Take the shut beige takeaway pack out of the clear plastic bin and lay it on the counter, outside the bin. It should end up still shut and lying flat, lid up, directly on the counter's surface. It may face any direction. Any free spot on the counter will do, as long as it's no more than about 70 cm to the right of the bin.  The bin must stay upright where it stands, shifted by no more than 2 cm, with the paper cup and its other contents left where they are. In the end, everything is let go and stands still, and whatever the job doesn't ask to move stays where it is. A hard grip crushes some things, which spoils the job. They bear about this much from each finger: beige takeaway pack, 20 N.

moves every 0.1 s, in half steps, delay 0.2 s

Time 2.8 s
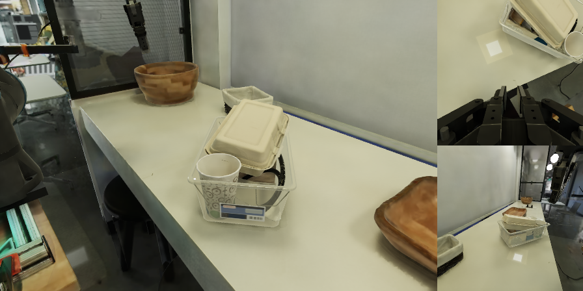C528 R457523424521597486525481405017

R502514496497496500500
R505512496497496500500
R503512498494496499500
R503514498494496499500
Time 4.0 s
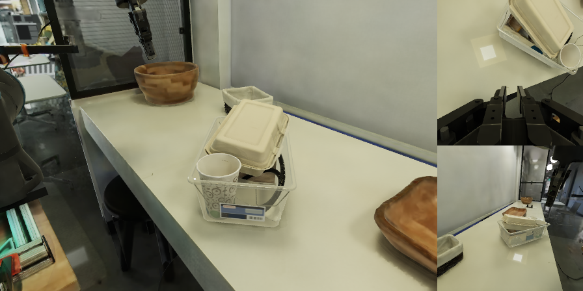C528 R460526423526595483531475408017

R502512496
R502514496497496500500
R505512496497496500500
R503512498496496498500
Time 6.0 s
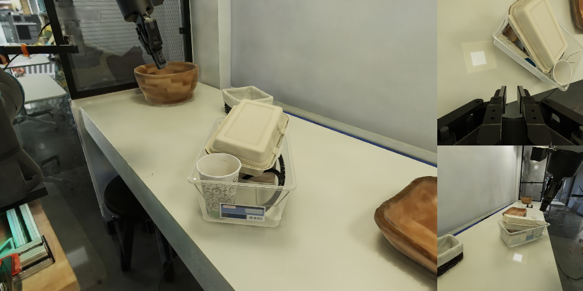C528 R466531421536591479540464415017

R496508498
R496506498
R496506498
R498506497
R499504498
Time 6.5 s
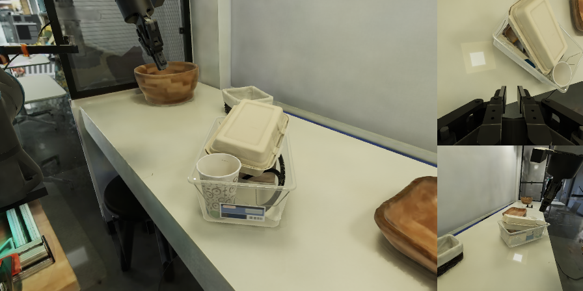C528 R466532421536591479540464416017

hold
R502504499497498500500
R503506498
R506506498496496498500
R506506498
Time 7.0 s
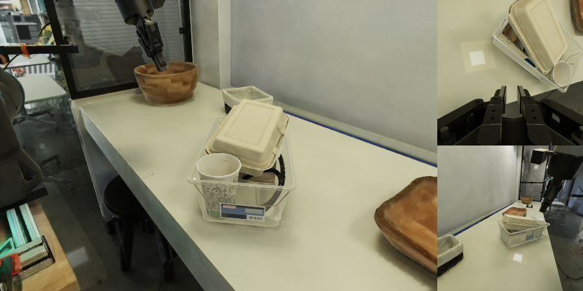C528 R466533420537590478541463416017

R506508498498496497500
R506508498498496497500
R506508498496494498500
R506506498496496498500
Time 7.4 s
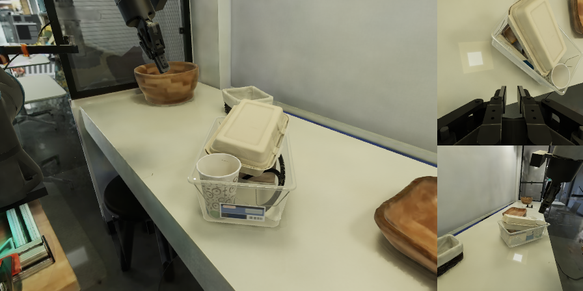C528 R467534420539589478542461418017

R506508498496496498500
R506508498498496497500
R507508500499494498500
R504506499499496498500
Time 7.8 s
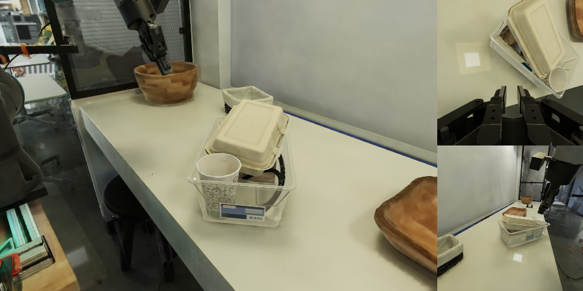C528 R469535420541588477544459420017

R506506498496496498500
R506508498
R506508498496496498500
R506508498498496497500
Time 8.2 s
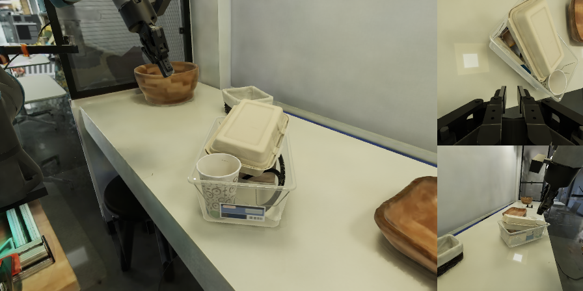C528 R470536419542587476545457422017

R506506498498494497500
R506506498
R506506498496496498500
R506508498
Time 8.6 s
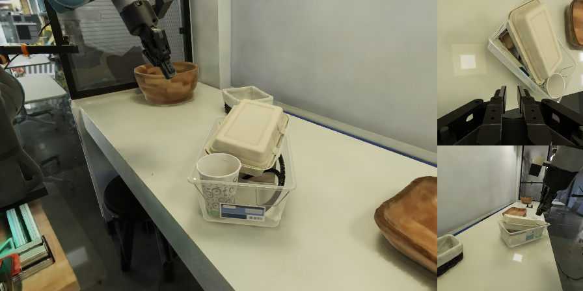C528 R471537419545586477547455424017

R506508498496496498500
R506508498499496498500
R508508497498494497500
R508508497
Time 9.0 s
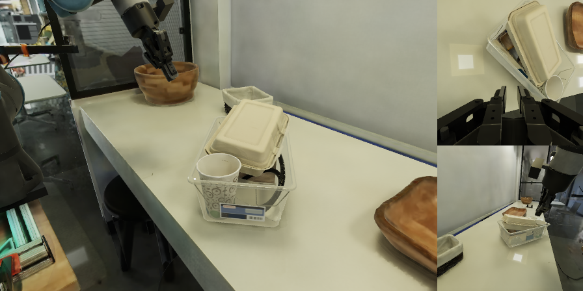C528 R472538419546585476548453425017

R506506498496496498500
R506506498496496498500
R506506498496496498500
R508508497498496497500
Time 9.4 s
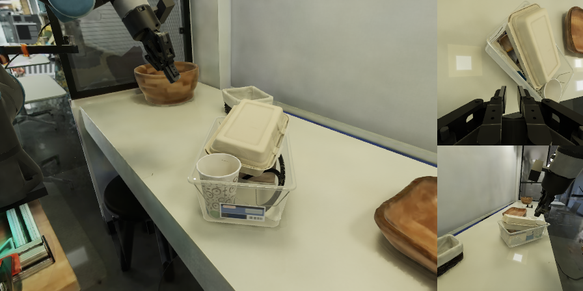C528 R473539419548584476549451428017

R508508497
R508508497498496497500
R506506498496496498500
R505506496496496498500
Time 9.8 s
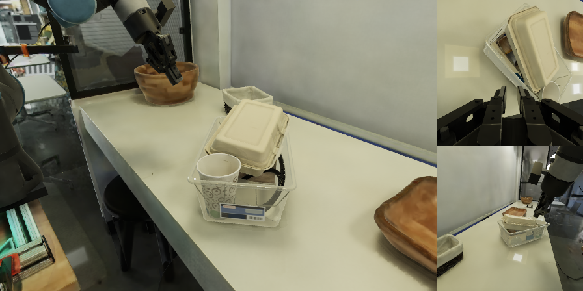C528 R475540418550583476549450429017

R505508496496496498500
R506508498
R508508497498496497500
R508506497498496497500
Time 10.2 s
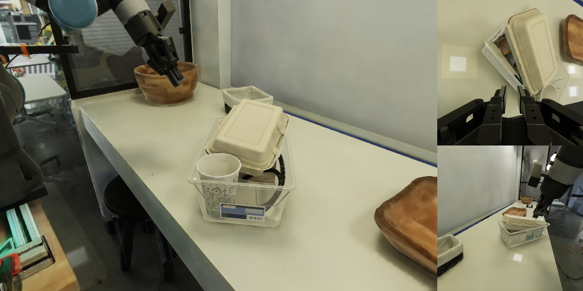C528 R476541418552582476551447432017

R508506497496494498500
R506506498
R508506497496496498500
R508506497
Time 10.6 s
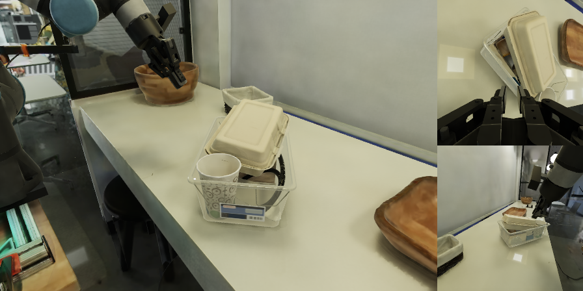C528 R477542418554581476552445434017

R508508497498496497500
R505508496498496497500
R505508496
R508506497496496498500
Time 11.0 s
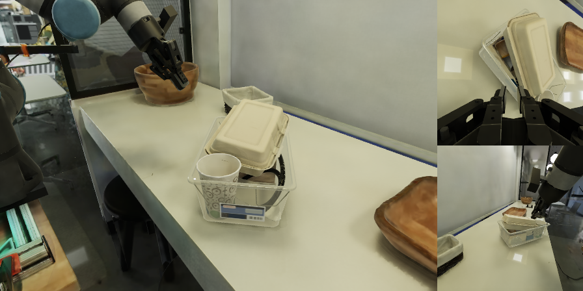C528 R478543417556579476552443436017

R508506497
R508506497496496498500
R505508496498496497500
R508508497498496497500
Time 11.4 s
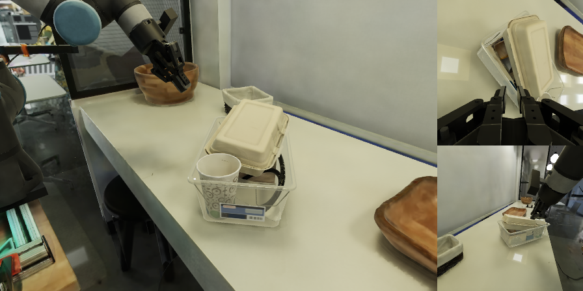C528 R479544417558578476553442438017

R508508497499496498500
R508506497497496500500
R506506498496496498500
R506506498
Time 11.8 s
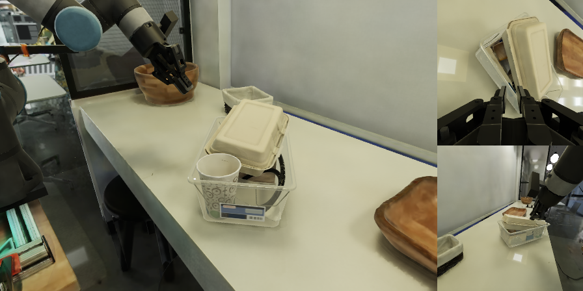C528 R481545417560577476554440441017

R506508498498496497500
R506508498
R506508498498494497500
R508506497
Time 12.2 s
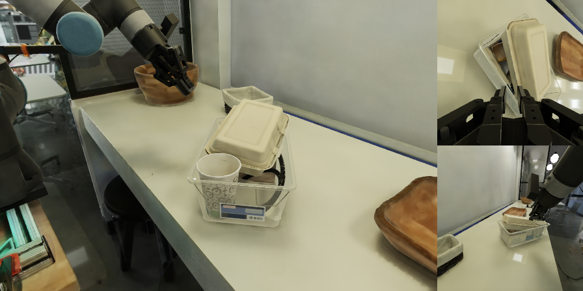C528 R482547416562575477554438443017

R508506497496496498500
R508506497496496498500
R506508498496496498500
R506508498498496497500
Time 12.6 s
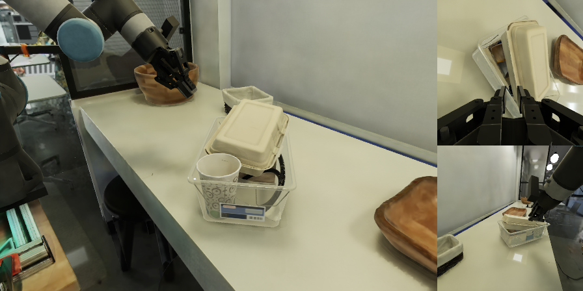C528 R483547416563574477554436446017

R504506499
hold
hold
hold
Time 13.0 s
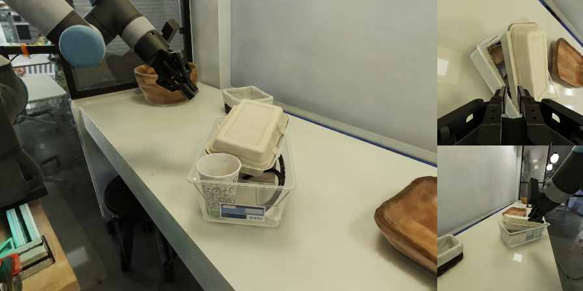C528 R484548416565573477554435447017

R522518493491486492500
R546538488481472484500
R548542487481472484500
R536530491486480488500
R515512496495492494500
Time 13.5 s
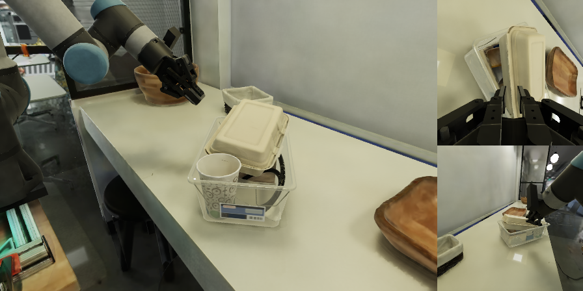C528 R490553414573566480555427460017

R506506498
hold
hold
hold
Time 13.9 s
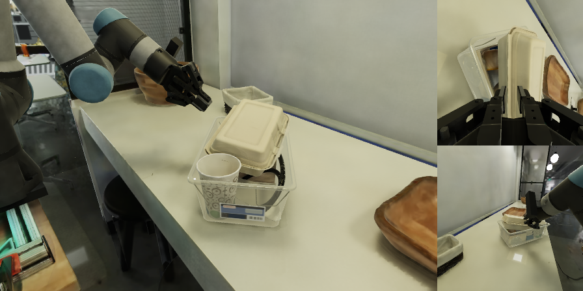C528 R492555414575563481555424464017

R514512502
R528526504
R540536500
R540536497
R536530495500502500500
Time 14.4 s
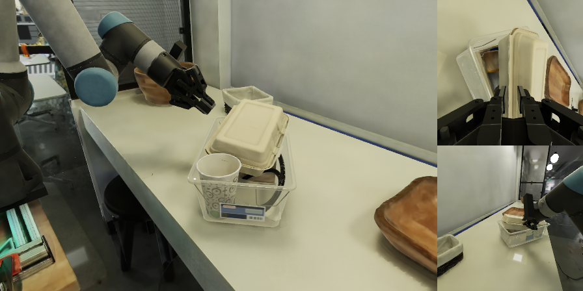C528 R495559414575563481555425464017

R532526496
R525518496
R521514494
R515508496
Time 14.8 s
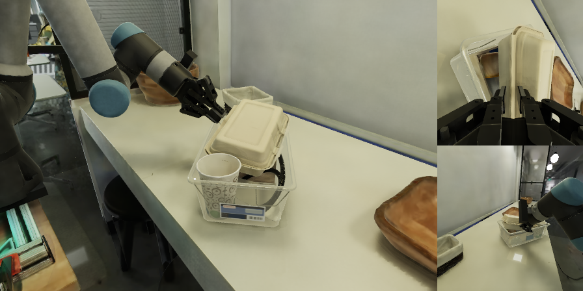C528 R501564413575564480555425463017

R512506496
R507502500
R506500501
R504498502
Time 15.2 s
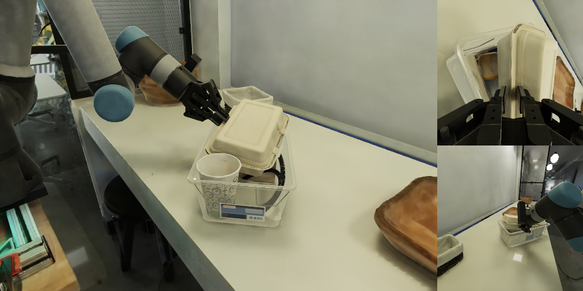C528 R503566413575564480555425463017

hold
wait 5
R500500500500500500491
R500500500500500500491
R500500500500500500491
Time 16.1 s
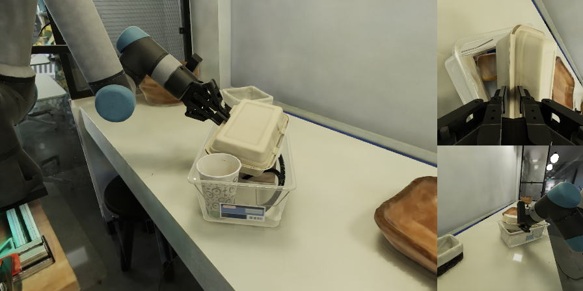C528 R503565413575563480554425463016

hold
hold
hold
hold
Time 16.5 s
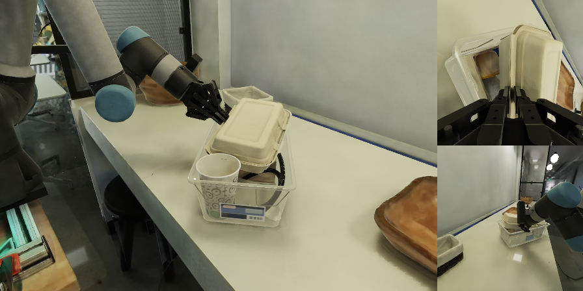C528 R503565413575563480554425463008

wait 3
R499488506
R500474510
R495450516491500502500
R492434519481502502500
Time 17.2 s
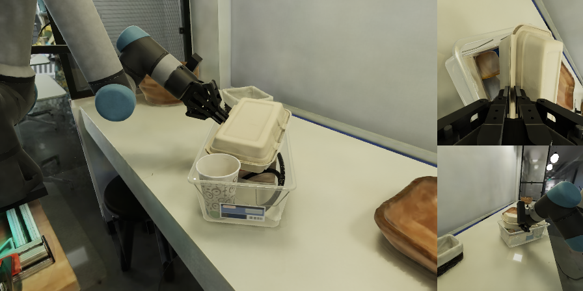C528 R503564414575564480555425463008

R482422519474502502500
R479422516474502502500
R484450509484500502500
R494476505493500500500
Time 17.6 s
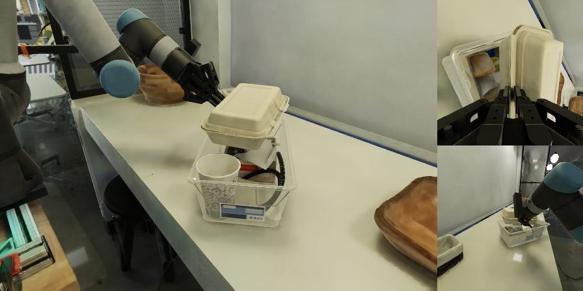C528 R500552417573562471556421473008

hold
hold
hold
hold
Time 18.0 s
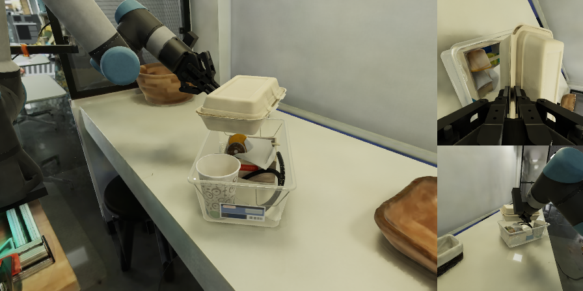C528 R499549417573561469556421476008

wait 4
R483498518500496500500
R467498537500494500500
R442498563501490502500
R429500575501490502500
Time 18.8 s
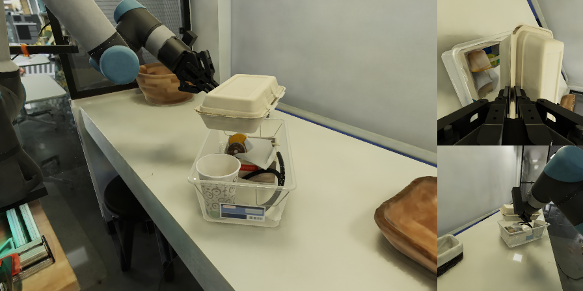C528 R497548420573561470556421477008

R420502584500488503500
R420502584500488503500
R420506584500488503500
R420506584501488502500
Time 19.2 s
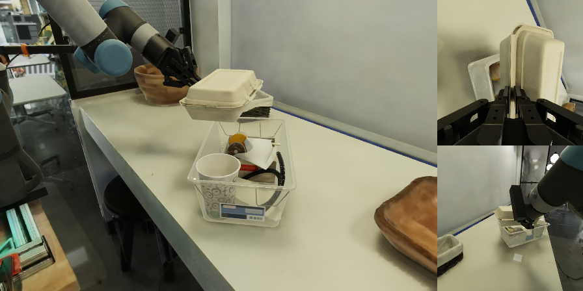C528 R484548435575562476559422481008

R422512583498488501500
R424518582500488503500
R425530581500488503500
R427542579501490502500
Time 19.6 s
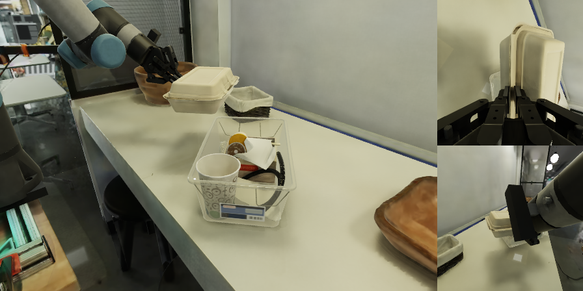C528 R470550450576563482561422486008

R435562571500494500500
R444578562
R459596545
R468606534
